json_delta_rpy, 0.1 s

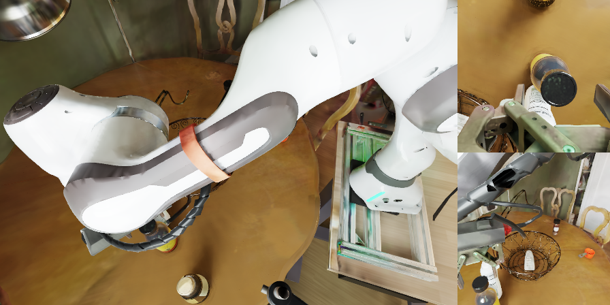R 589 384 208, -15 9 -98, 60 80 -2, 77. Camera 363 465 732, 16 -52 -84, -95 -30 0

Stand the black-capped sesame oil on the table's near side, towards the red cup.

{"arm": {"position": {"x": -0.6, "y": 0.1, "z": -3.0}, "grip": 0.86}}
